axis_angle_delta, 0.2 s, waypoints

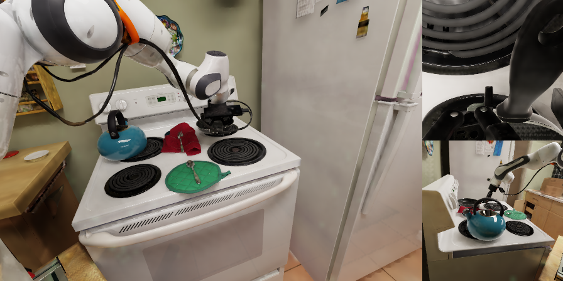R 743 130 62, 23 26 -94, -70 72 3, 56. Camera 108 -381 394, 68 59 -43, 62 -78 -9

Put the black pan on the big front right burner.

position: 0.7 -0.1 -0.2; rotation: -0.69 -0.48 -0.55 1.9; gripper: 5.6
